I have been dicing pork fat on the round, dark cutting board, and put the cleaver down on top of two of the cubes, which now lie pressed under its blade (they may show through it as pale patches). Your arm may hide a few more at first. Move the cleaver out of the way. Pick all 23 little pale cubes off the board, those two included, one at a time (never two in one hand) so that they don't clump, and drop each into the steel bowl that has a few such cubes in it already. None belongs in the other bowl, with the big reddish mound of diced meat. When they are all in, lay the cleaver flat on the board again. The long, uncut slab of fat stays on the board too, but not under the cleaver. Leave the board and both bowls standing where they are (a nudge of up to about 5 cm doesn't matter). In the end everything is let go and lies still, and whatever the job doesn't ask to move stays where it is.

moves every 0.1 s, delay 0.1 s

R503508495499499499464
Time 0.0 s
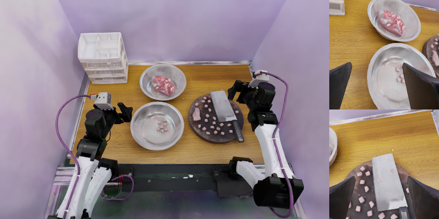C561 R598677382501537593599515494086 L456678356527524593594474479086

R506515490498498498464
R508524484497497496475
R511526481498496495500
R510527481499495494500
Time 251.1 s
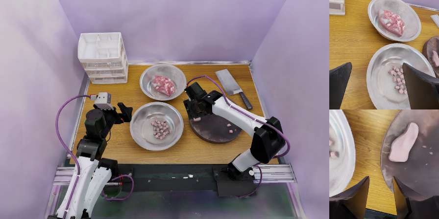C561 R546713364490592538595498531039 L456678356527524593594474479086

R544506495500499502500
R543507495
R542508495500498502500
R541509496501498501500
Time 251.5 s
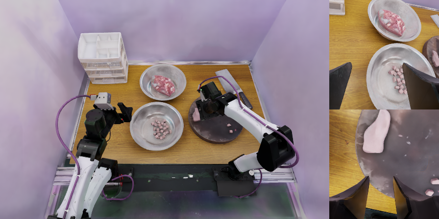C561 R562714364491592537596498528039 L456678356527524593594474479086

R541511496501498501500
R540513495
R540514495501498502500
R540514496501498502500
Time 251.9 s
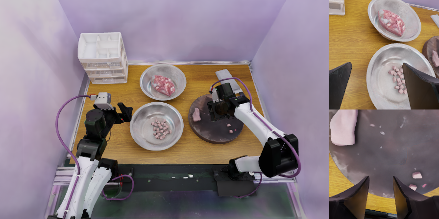C561 R576716363493593537597498525039 L456678356527524593594474479086

R538516497501497502500
R535517497501496502500
R523514497502495502500
R517515498502495502500
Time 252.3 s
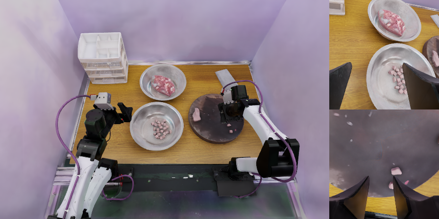C561 R589720362494593536597498523039 L456678356527524593594474479086

R513516498503494502500
R514517498502496502500
R513517498502497502500
R506516499502497502500
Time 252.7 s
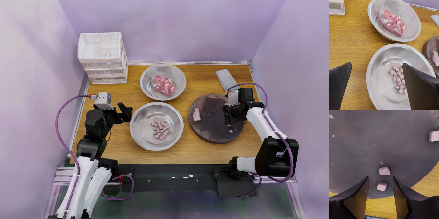C561 R596723362493593536597498524039 L456678356527524593594474479086

R500517499501497503500
R497518498500497503500
R497518498500498503500
R497517498501498503500
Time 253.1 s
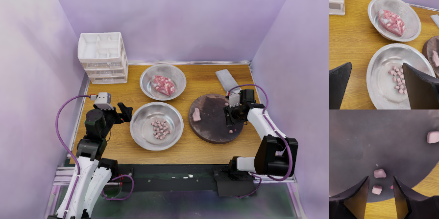C561 R597726362492593537597498526039 L456678356527524593594474479086

R497517498
R497515498
R498512498
R498509498
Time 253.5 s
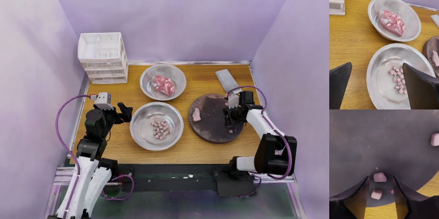C561 R597729362492593537596498527039 L456678356527524593594474479086

R498508497
R497508497
R497508496
R497507496
